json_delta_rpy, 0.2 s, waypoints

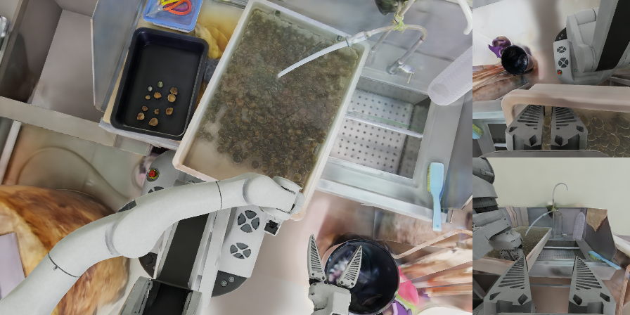R 335 -410 254, 92 3 -38, 2 -100 -2, 119. L 420 -269 123, 4 -15 -99, 16 98 -14, 20. Camera 374 -127 1400, 10 3 -99, 25 -97 0

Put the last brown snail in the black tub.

{"right": {"position": {"x": 0.1, "y": -0.2, "z": 0.2}}, "left": {"position": {"x": 0.0, "y": 0.0, "z": -2.0}, "rotation": {"roll": 0.2, "pitch": -0.1, "yaw": 0.1}}}
